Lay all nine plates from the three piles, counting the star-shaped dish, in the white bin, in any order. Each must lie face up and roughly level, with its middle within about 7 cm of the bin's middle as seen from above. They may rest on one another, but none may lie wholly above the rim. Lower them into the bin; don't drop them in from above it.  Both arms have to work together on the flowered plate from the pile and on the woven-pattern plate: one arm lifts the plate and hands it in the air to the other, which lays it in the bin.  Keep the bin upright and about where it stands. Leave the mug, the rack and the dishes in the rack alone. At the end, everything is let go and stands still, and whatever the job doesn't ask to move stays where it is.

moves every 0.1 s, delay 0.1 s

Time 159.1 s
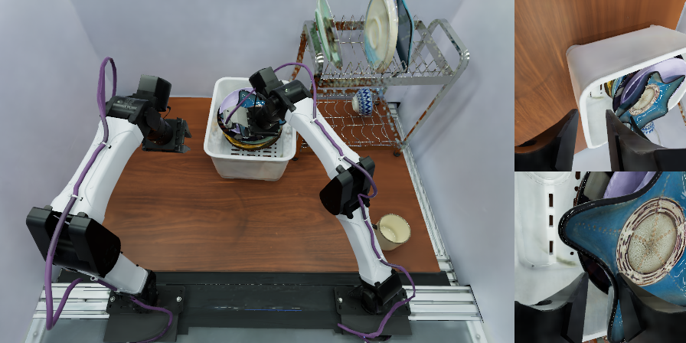C558 R509678397464588532489462592031 L455662372504591542504458590030

R520473477496502502505
R528454474500504505508
R535436472504505508500
R549427472509508510509
R557421478515510512506
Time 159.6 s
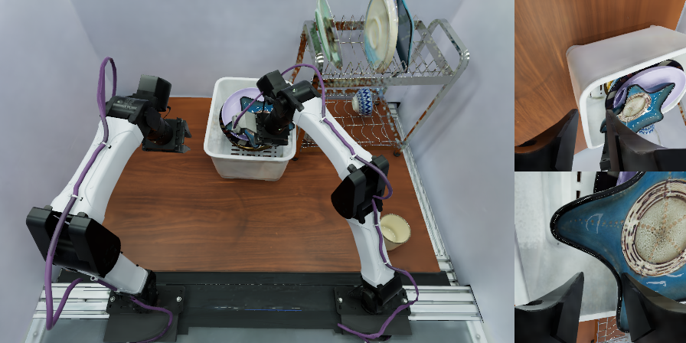C558 R519676387471592525491472595041 L455662372504591542504458590030

R563432483518512512510
R564443487520512511506
R560459494521512509509
R550468502523511508505
R536472510524508508507
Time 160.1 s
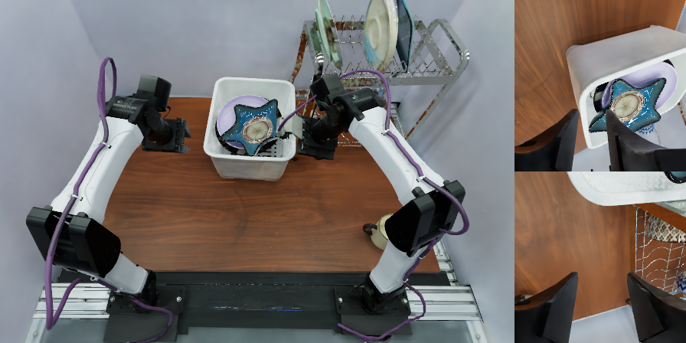C558 R549667370476593529510472596054 L455662372504591542504458590030

R528472514524506507500
R518469519524504507500
R511468521524502507500
R501466524523499507500
R495465526522498506500
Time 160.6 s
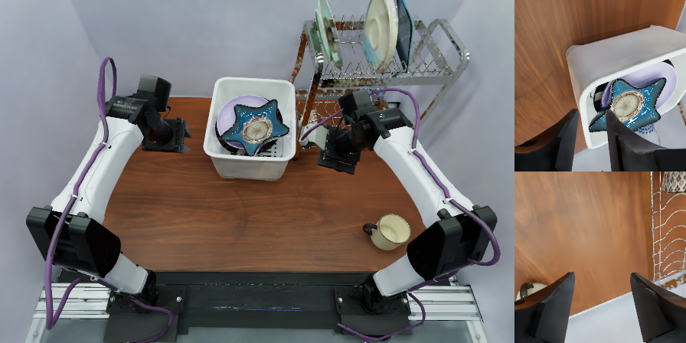C558 R562670365480592534520470593059 L455662372504591542504458590030

R491464528521497506500
R490464527521497506500
R490464527521496506500
R491465527521496506500
R491466525519497506500
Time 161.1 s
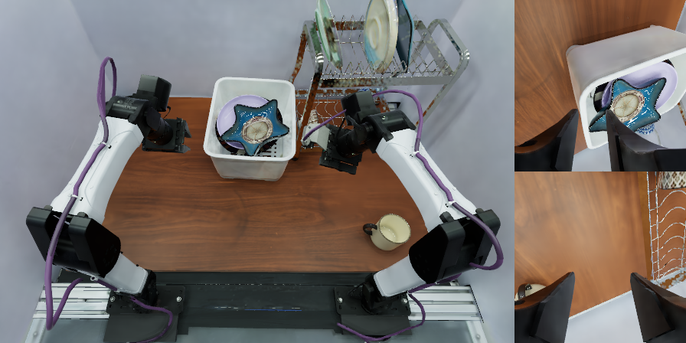C558 R563669366480590538521466592059 L455662372504591542504458590030

R492472522516497505500
R492480519512498504500
R493487517509498503500
R495491514506499503500
R496493510504500502500
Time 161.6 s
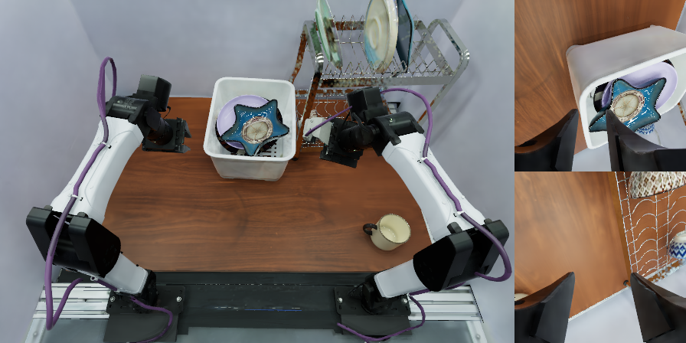C558 R562663370476584548520456587059 L455662372504591542504458590030

R498496506
R499499502
R499503500
R500504498
R500504498
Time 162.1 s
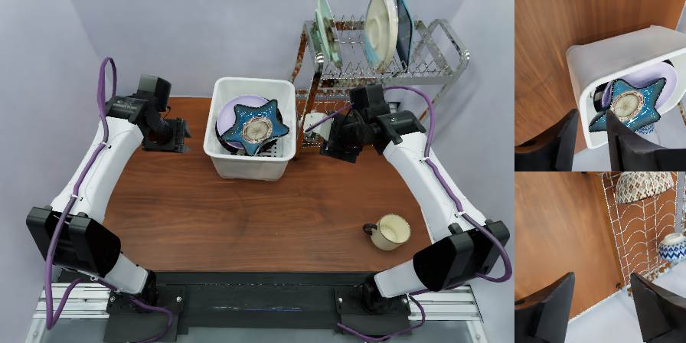C558 R561660372474582552520452585059 L455662372504591542504458590030

R500504498
R500504498
R500504499
R501504499
R501503499
R501501498
R501501498
R501500498
R493500499498495496500
R485500499497489493500
R467497505498481489495
